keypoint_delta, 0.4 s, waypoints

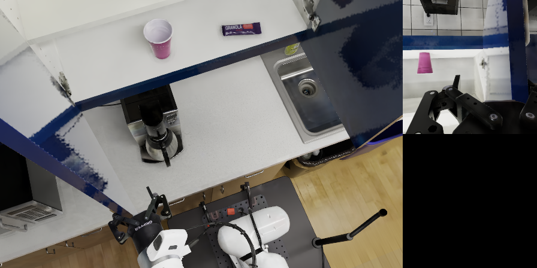R -178 919 166, -44 38 81, -88 -2 -47, 88. Camera 1693, 0 94 34, 100 0 0

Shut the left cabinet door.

R599499591504515492511519498
